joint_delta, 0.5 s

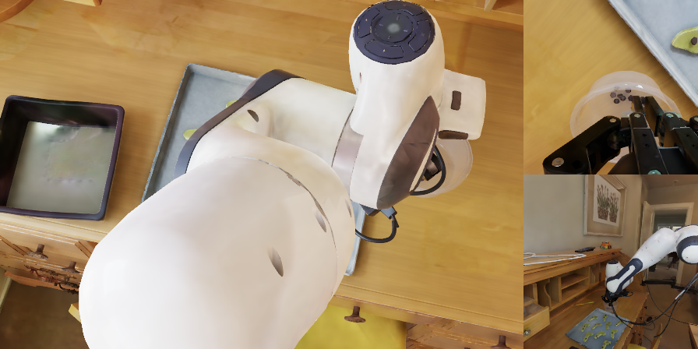R joints 17 44 -32 -102 16 148 33, 671 -180 58, 9 -23 -97, 78 62 -8, 5. Camera 323 -14 843, 36 3 -93, 8 -100 0

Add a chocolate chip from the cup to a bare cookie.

R363413683438496568073495
